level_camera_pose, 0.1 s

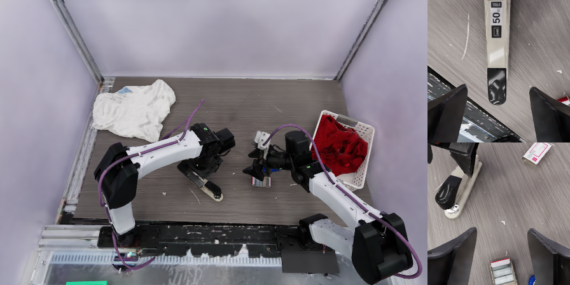R 111 811 393, -86 40 31, 34 1 94, 61. L -36 846 356, -17 98 12, 63 2 78, 71. Camera 948, -1 86 50, 100 1 0
R528703348414540531534501594061 L491712339483598512563502578071

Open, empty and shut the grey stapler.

R528703348414540531535501594061 L491716339484598512562501579070
